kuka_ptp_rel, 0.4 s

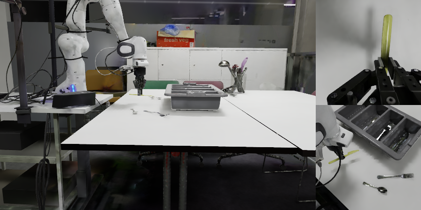R joints -4 6 3 -155 -2 162 22, 404 -10 65, 0 -1 -100, 36 93 -1, 13. Camera 607 -1456 266, -6 98 -18, 100 6 0

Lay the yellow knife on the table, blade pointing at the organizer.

PTP_REL {A1 -5.07, A2 7.92, A3 -0.51, A4 2.59, A5 -0.02, A6 5.25, A7 -16.57}
GRIP(0.0)
